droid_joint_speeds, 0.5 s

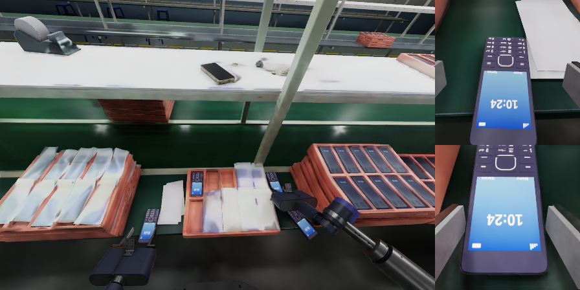R joints 108 -59 -117 -92 4 56 46, 563 -326 25, 74 4 -67, 6 -100 0, 56. L joints 80 59 -9 -105 47 84 -105, 386 273 64, 87 -5 -50, -5 -100 1, 80. Camera 203 37 754, 67 -8 -74, -6 -100 5

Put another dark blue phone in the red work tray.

[0.00, 0.01, 0.00, 0.00, 0.02, -0.02, -0.02, 0.44, 0.00, 0.00, 0.00, 0.00, 0.00, 0.00, 0.00, 0.11]
